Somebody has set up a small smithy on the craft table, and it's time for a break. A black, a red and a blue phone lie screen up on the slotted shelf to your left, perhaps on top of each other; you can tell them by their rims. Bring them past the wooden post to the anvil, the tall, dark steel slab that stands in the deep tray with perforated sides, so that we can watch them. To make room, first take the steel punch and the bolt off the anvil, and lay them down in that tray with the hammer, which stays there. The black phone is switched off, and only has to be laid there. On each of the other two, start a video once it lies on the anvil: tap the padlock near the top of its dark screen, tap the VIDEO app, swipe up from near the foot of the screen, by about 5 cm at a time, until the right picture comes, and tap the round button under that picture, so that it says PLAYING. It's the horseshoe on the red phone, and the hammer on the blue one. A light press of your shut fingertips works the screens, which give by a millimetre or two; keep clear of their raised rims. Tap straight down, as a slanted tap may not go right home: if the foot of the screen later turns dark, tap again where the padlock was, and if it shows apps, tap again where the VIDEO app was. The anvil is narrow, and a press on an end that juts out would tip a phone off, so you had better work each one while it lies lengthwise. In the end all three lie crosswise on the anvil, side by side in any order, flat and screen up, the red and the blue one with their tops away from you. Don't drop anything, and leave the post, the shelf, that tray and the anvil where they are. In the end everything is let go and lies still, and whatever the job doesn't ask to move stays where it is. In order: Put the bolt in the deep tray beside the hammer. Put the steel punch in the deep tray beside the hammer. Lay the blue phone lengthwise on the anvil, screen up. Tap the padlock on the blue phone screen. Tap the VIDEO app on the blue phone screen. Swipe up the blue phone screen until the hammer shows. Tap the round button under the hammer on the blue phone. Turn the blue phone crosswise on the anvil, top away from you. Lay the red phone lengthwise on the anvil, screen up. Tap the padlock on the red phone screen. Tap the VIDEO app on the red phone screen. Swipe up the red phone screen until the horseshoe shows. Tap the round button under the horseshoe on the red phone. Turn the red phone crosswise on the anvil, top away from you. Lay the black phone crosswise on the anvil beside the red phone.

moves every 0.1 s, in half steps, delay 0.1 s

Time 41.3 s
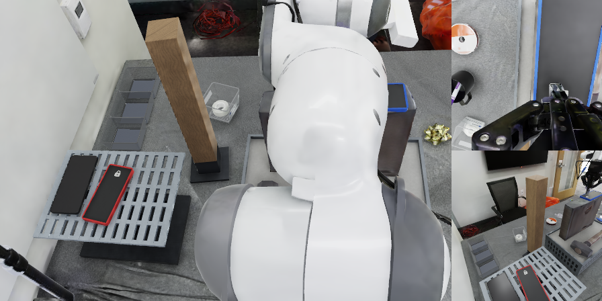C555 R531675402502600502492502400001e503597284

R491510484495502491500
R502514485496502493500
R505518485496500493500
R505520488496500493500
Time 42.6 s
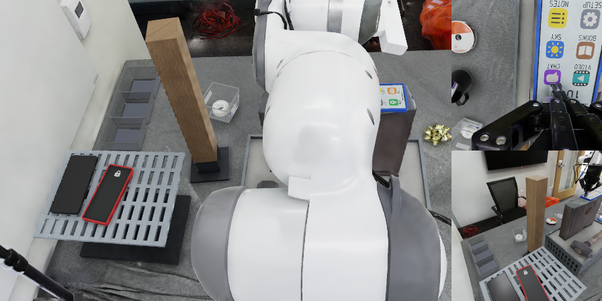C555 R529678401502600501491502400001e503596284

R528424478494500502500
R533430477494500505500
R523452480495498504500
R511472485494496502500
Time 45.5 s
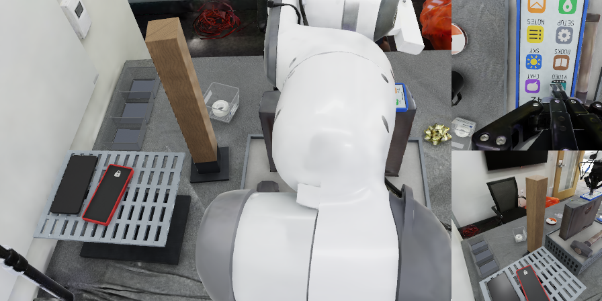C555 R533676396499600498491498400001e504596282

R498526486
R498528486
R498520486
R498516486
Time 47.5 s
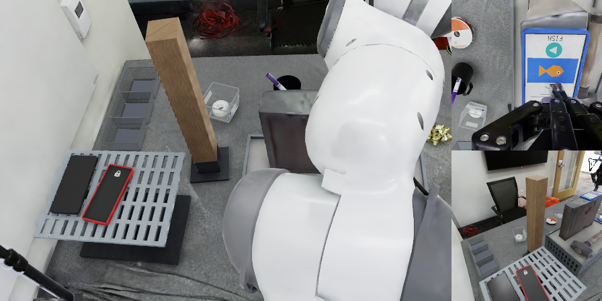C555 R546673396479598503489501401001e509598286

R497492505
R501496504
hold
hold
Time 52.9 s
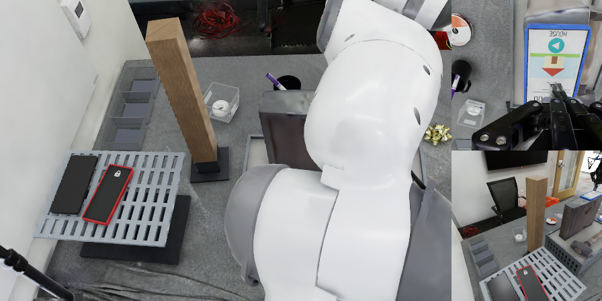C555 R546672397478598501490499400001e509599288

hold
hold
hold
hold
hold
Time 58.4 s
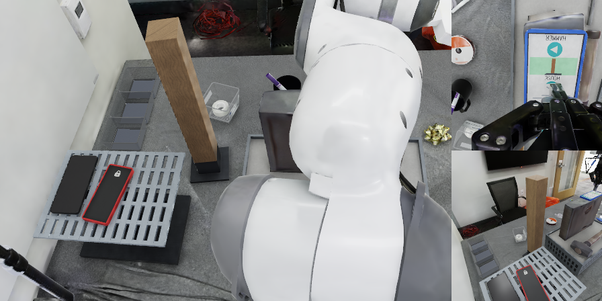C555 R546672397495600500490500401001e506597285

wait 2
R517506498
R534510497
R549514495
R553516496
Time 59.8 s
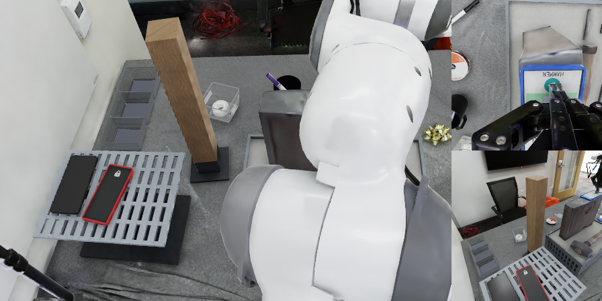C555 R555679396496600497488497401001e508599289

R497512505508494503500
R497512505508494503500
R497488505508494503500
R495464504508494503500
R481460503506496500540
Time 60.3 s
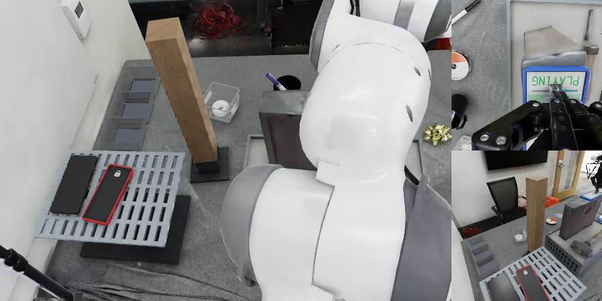C555 R555679396496600498489497401001e508599289

R469458504504496499540
R457470500502496499540
R452482497500498497540
R454494493499500496540
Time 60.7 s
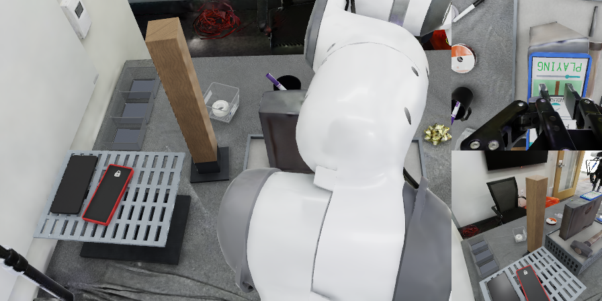C555 R551675398496600501491500400029e507599287

R457500490498502494540
R460508487499502493540
R464514486499502493536
R473520487500502494526
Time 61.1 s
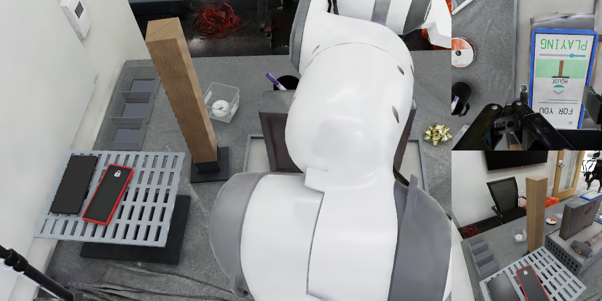C555 R545675399498600499491499400068e506598287

R481526487502502496516
R489526488502502496506
R495522488
R496512490
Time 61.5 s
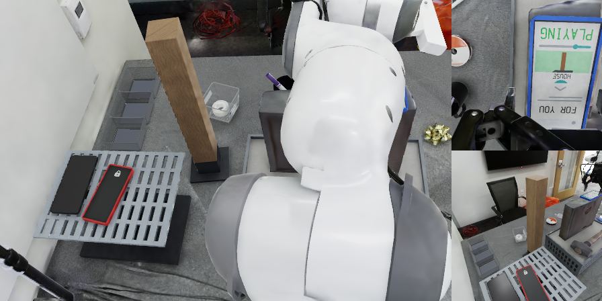C555 R543679399498600498491498400088e505598287

R498504491
R496500493
R496498493
R495496491
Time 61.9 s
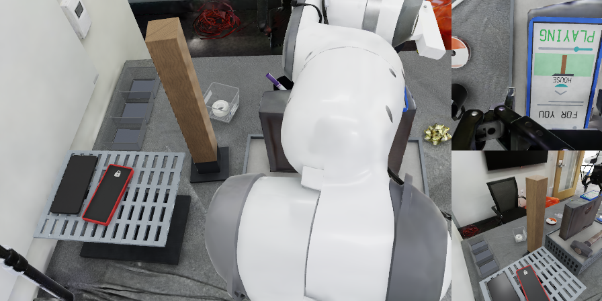C555 R543681398499600499491499400088e505598287

R495496491
R498496494
hold
hold
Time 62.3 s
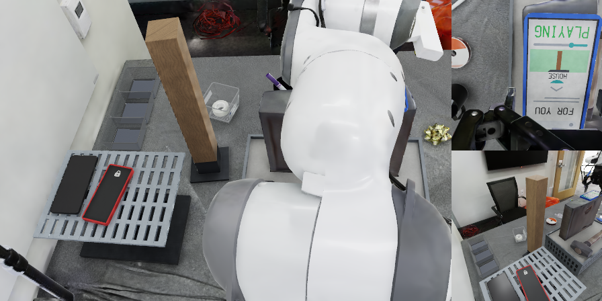C555 R542680397500600500490500400088e505597285

hold
R503502503
R503502503
R503502503
R503502503
R503502503
R503502503
R503502503
R503502503
R503502503
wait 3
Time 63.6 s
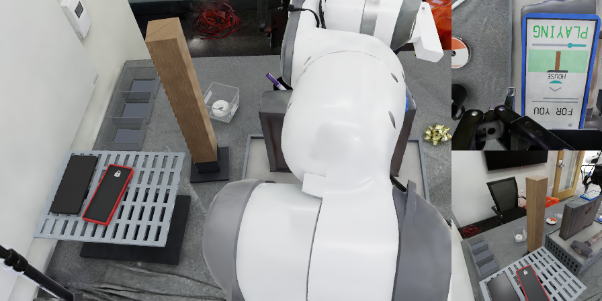C555 R542681397500600500490500400088e505597284

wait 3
R503502503
R503506503
R503510503
R501514502
R500512500
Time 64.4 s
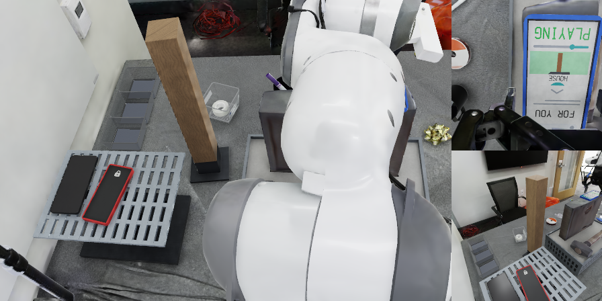C555 R542682397500600500490500400088e505597285

R500508500
R499504498501498502469
R499502498501498502468
R499502496501498502471
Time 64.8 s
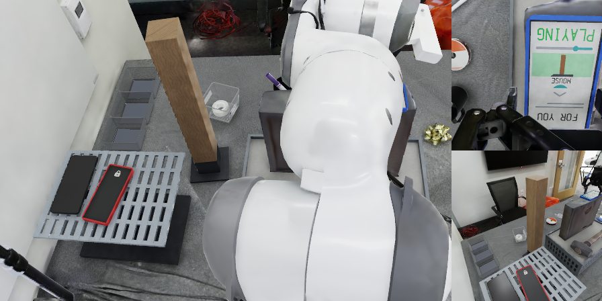C555 R543683398501600499490500400080e505597286

R499502496501498502482
R499502496501498502485
R499502496501498502485
R499502496501498502485
R499502496
R498502494
R499502496
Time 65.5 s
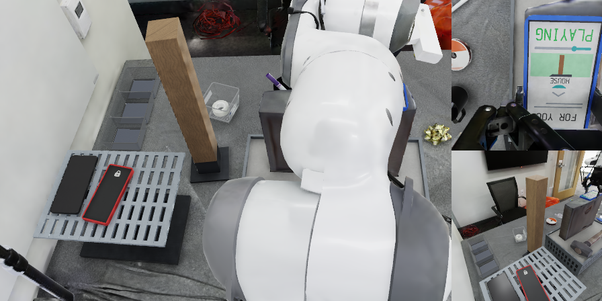C555 R543683398501600500490500400072e505597285

R497502497
R497488497
R497474497
R497462497
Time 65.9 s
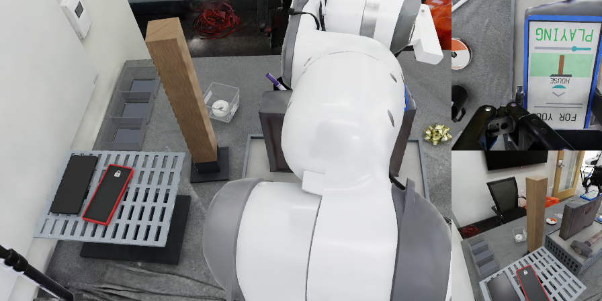C555 R543682398501600500491500400072e505597285

R497450497
R497454497
R497462497
R499470498
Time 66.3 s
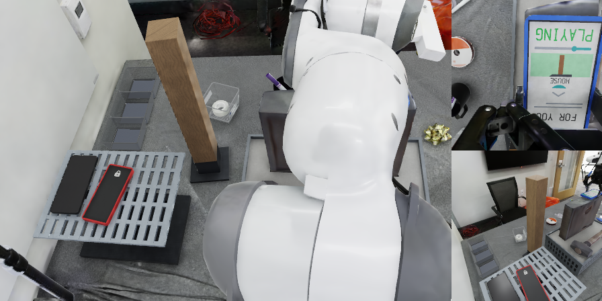C555 R543680398500600502491502400072e505596284

R497476500
R498480501
R500488503
R503496503
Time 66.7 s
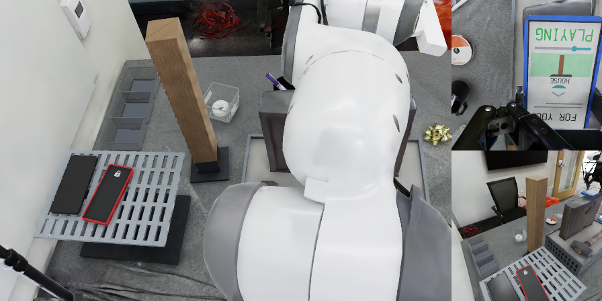C555 R542676397500600501492501400072e505596283

R503502503
R503506503
R503506503
R503504503
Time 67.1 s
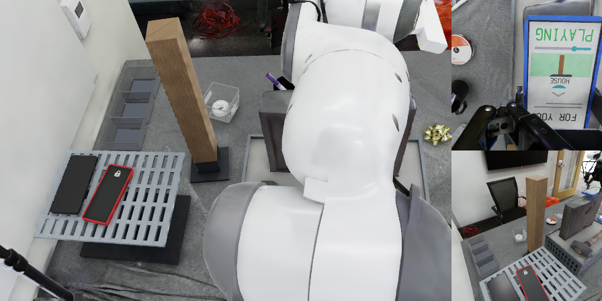C555 R542676397500600500492500400072e505596283

R503502503
hold
hold
hold
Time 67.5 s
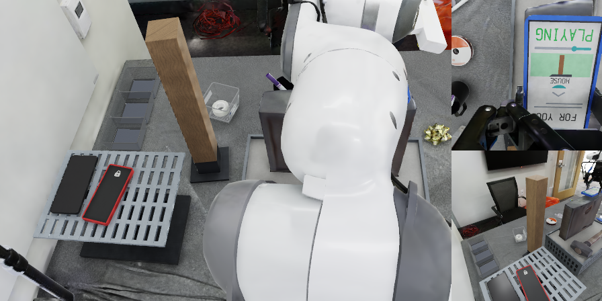C555 R542676398500600500492500400072e505597284

hold
R502500499500512500490
R504500499500522500490
R509500498500540500490
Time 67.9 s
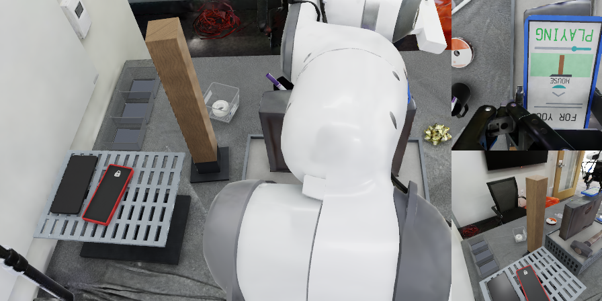C555 R543676398500600500488500401072e505597284

R511500498500552500490
R514500498500566500490
R516500500500574500490
R514500501500580500490
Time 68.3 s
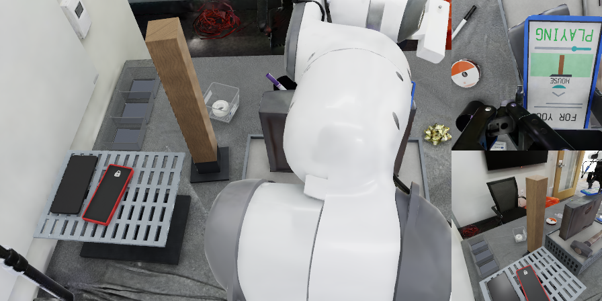C555 R545676397501600500461500408072e505597284

R511500501498582501490
R510502502500582503490
R508502503500582503490
R508502503503584503490
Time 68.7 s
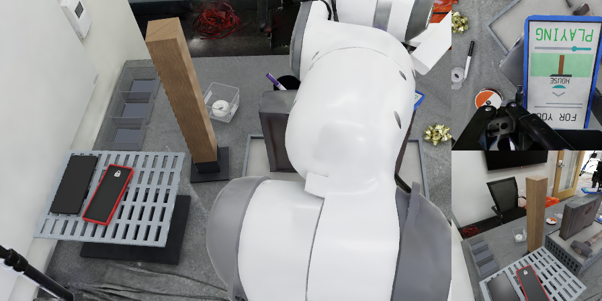C555 R549676397502600499426501432072e505597285

R505502503503584503490
R504502505503584503490
R502502506502584506490
R498504507502576506490
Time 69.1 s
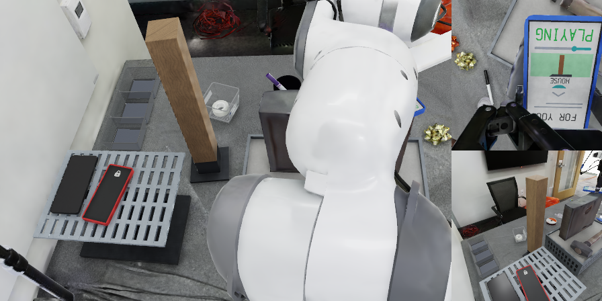C555 R552676396503600499405502470072e505597286

R498506507502570506490
R497512505501552504490
R494518505501538504490
R491526505502522506490
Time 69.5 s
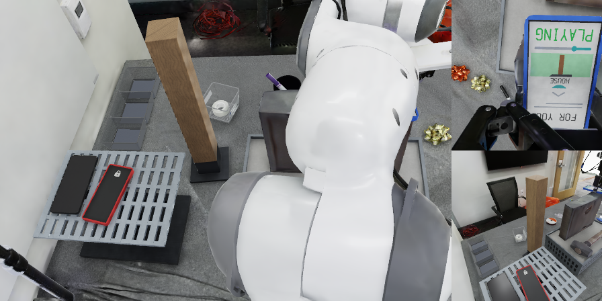C555 R554677396502600498400502503072e505598287

R490534506502512506490
R488536508504506505490
R488536508504502505490
R488526508507502505490
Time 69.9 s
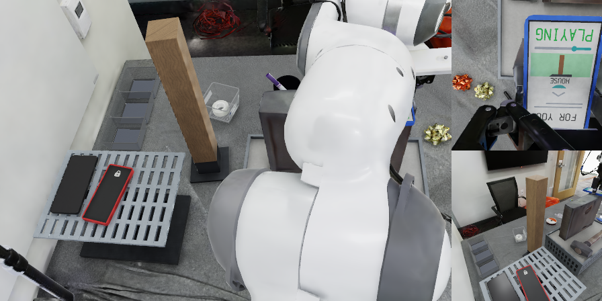C555 R554680396502600497401503510072e505599288

R487518506507502505490
R488512505507502505490
R487508503507500505490
R487508503507500505490
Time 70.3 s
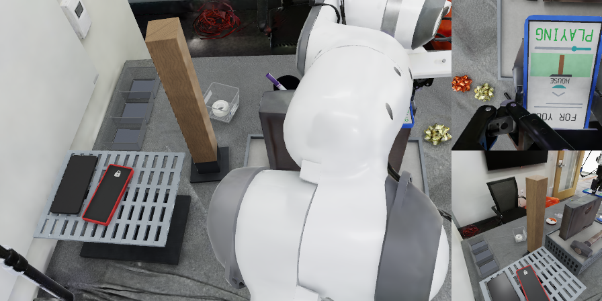C555 R555682396502600497401503510072e505599289

R486508505507500505490
R487508501505500506490
R487506498
R489506496
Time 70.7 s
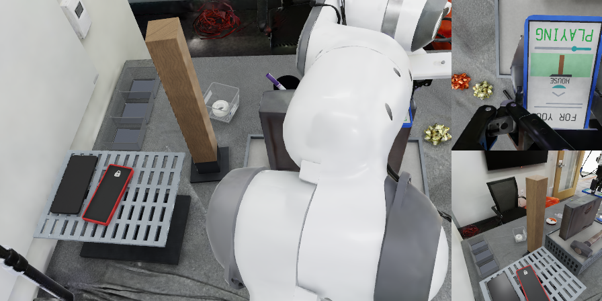C555 R554682397501600499401501511072e505599289

R492506497
R492506497
R493504498
R493504498
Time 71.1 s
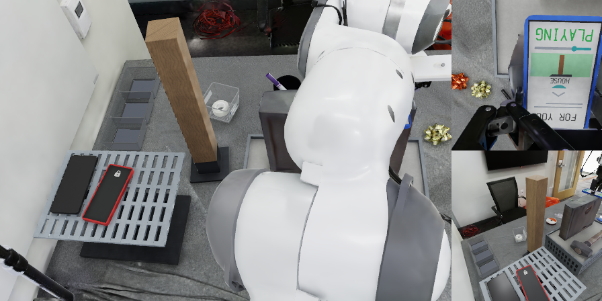C555 R554682397500600500401500512072e505599288

R496504498
R497504497
R499504498
R499504498
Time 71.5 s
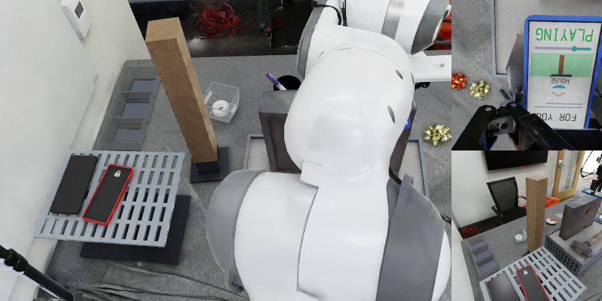C555 R553682397500600500401500511072e505598288

R503502500499500498514
R506500500499500498510
R506478500499500498510
R508450503
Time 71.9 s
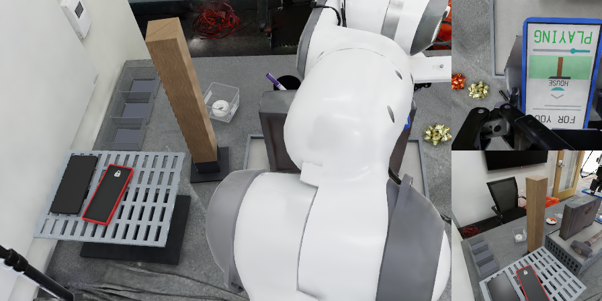C555 R553683397500600500401500510081e505598288

R494424500
R478404493
R438414480499504498500
R407434470497508497500
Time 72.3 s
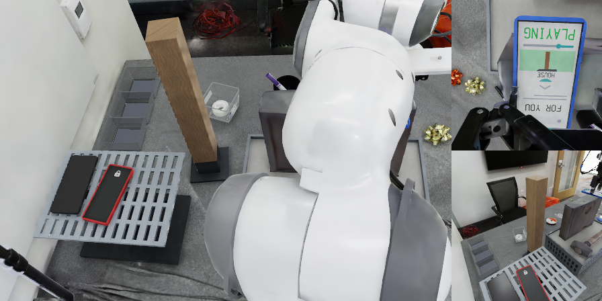C555 R549676397498600501400498509082e504597285

R377456456495510494500
R358472447495510494500
R348480439496512493500
R348480436499512493500
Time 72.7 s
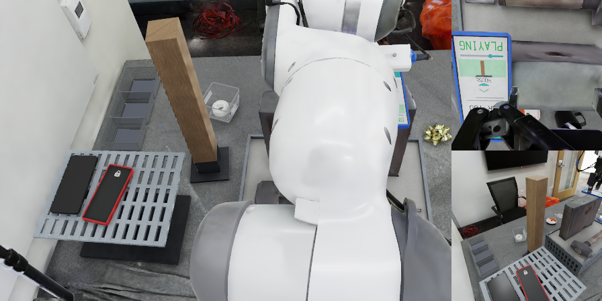C555 R527671394497600500401497510082e503594277

R352480438499514493500
R355480444502514493500
R359484451503514492500
R361490457503514492500
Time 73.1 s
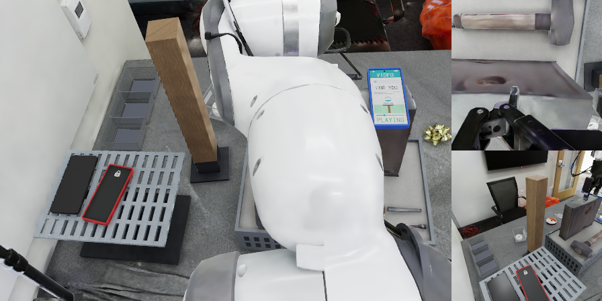C555 R499670385497600498401497512082e503591267

R362500467505514490500
R363506474505514490500
R362516482505514490500
R362522488506514492500
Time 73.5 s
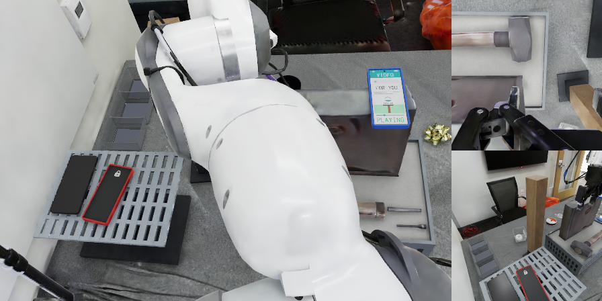C555 R473672378497600497401497515082e501590263

R361530497505514493505
R361538505505516493505
R359550515503516495500
R354558522502516496500
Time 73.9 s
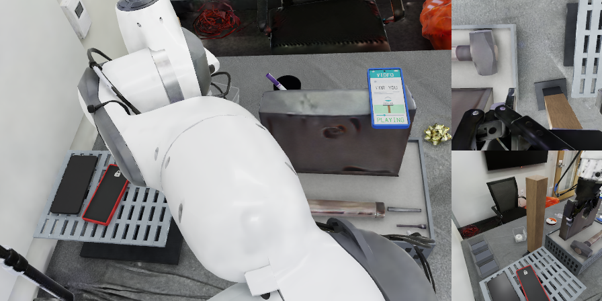C555 R448678373498600499402499517087e496591265

R351560527502516496500
R346560531502516496500
R342560535500516497500
R339560538500516497500
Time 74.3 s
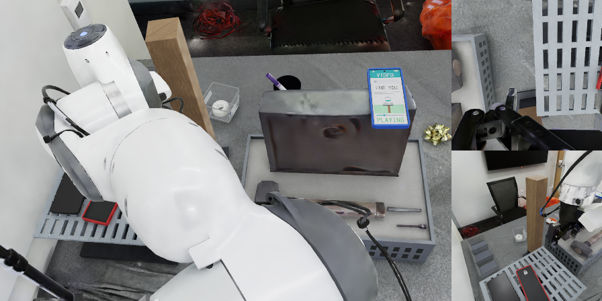C555 R425688371499600499402500520087e487593271

R341564541500516497500
R344570541502514499500
R373582540502514499500
R402594540502512499500
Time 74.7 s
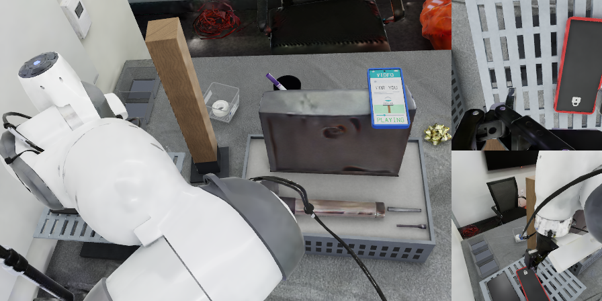C555 R402699370499600499403500523087e475599280

R441590541500512497500
R466580540502510499500
R483558539502510499500
R491542535500510500500
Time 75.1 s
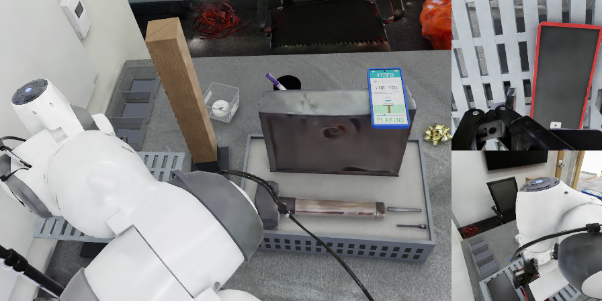C555 R392713371500600499403501525087e466606286

R494528529500510500500
R494520529501508502500
R497512530503508500500
R498506528502508499500
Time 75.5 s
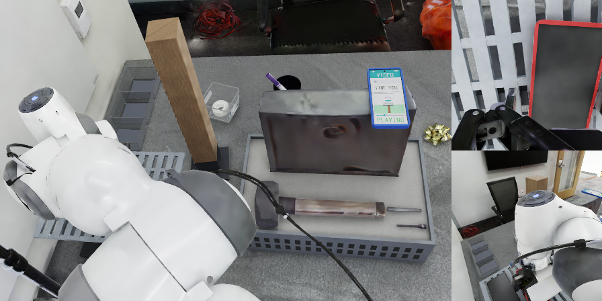C555 R392719372500600499403500525087e464608287

R498502525502508499500
R498500525500508500500
R498500525500508500500e502512520
R498500525502508499500
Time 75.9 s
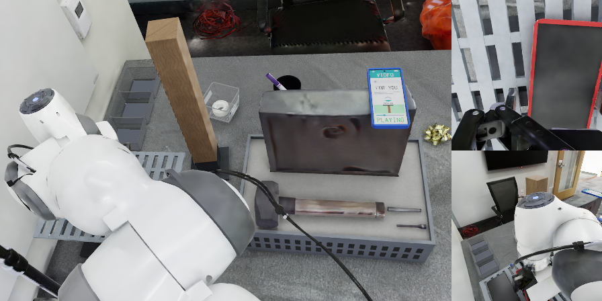C555 R391719372500600499403500525087e464608288

R500500524502506499500
R503500521
R503500513
R504500505
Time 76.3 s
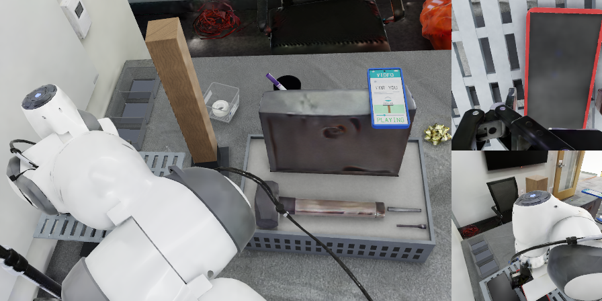C555 R391719375499600500404499528087e464609290

hold
R503498495
R503496495
R505498496
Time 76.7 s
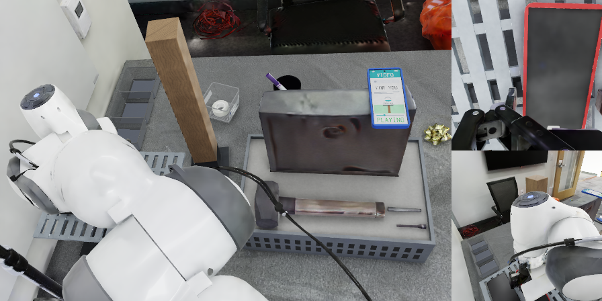C555 R391719376500600500404500528087e464610290

R503498497
R503498497
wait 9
R503502500
R503508500
R503512500
R503516500
R503516500
R501516502
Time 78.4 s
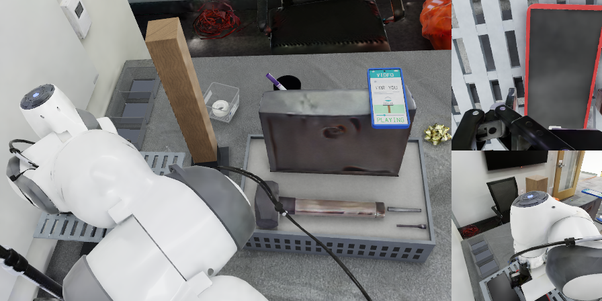C555 R391719375501600500404501528087e464610290

R500514503500498500470
R500512503501498502470
R500512503501498502473
R500512503500498500484
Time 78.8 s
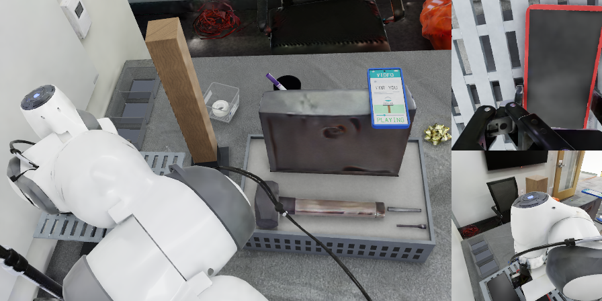C555 R391720375501600500404501528072e464610290

R500512503500498500486
R500512503500498500486
R500512503500498500486
R500512503
R500512503
R500512503
R500512503
R500490503
R500468503
R500450503
R500432503
R500434503
R498444501
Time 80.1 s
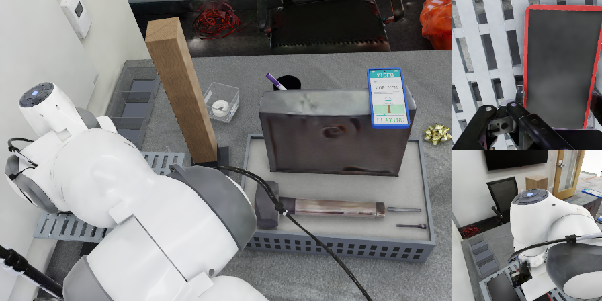C555 R391717376501600500404501528071e464609290

R500458500
R500470500
R500476500
R498484501
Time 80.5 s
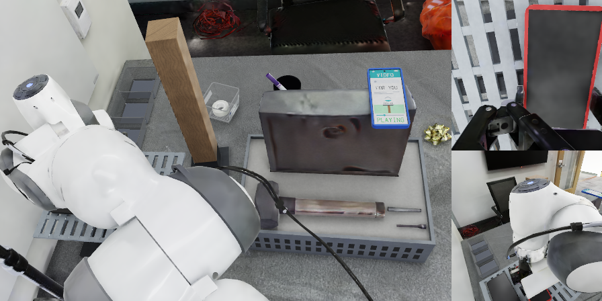C555 R391713376501600500404501528071e465608289

R500492500
hold
hold
hold
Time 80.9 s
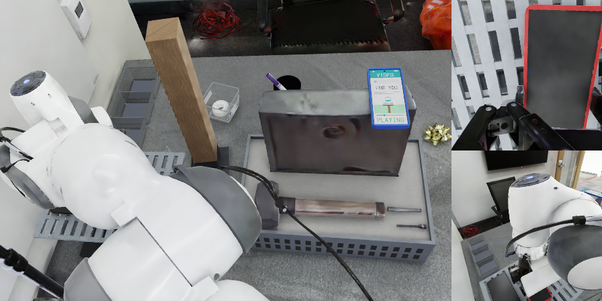C555 R392711376501600499404501528071e466607288

R518492500500508500490
R540480500500518500490
R575458498500534500490
R605442493500548503490
R633424485500558503490
R649416479500566503490
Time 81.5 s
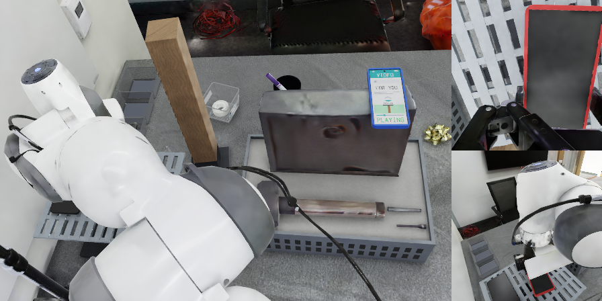C555 R402706378502600500409502540071e470604286

R653412472498570504490
R654414469500572503490
R652416470500572503490
R651420472500572503490
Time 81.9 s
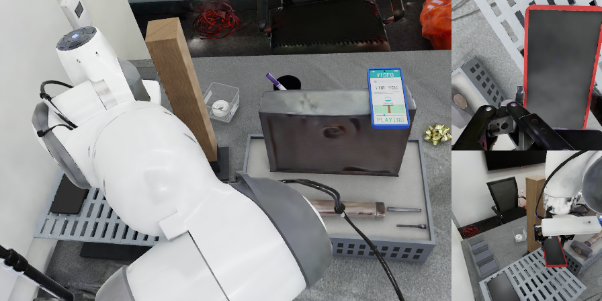C555 R425692379502600499427502568071e482596278

R652424479503572503490
R651428484503572503490
R652436494501574502490
R653442502501574502490
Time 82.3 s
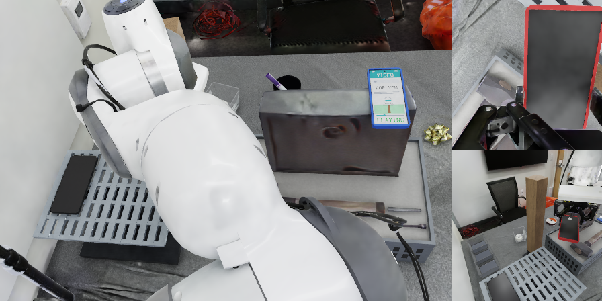C555 R450679378501600499454501589071e494592269

R651452514501564502490
R651458524503554500490
R651468535503542500490
R648472548503536500490
